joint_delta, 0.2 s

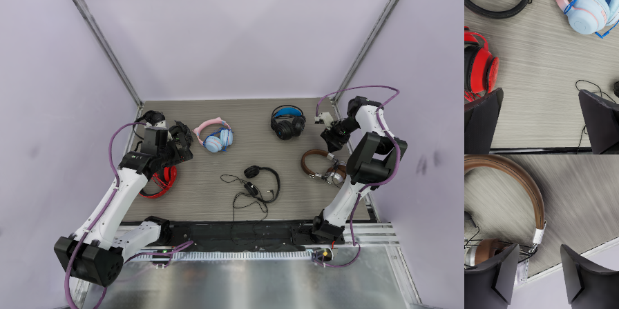R joints -20 114 96 -69 -15 -73, 365 -427 97, 15 23 -96, 80 -60 -2, 51. L joints -14 60 54 -42 -5 -29, 271 233 182, 66 -9 -75, 18 -94 27, 88. Camera -117 14 855, 51 2 -86, -1 -100 -2

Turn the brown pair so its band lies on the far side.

R507505430573500492499
